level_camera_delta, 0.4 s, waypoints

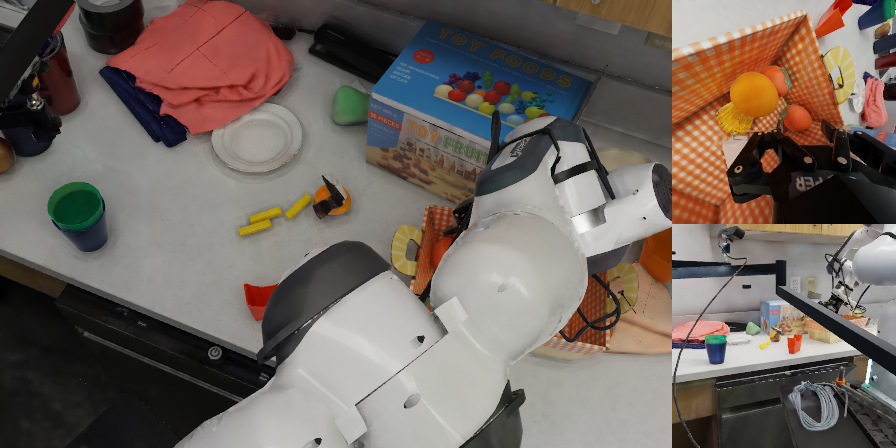R 184 994 606, -54 80 26, -54 -57 62, 70. Camera 1060, 0 84 55, 100 0 0

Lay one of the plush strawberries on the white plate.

R484530508500501497499
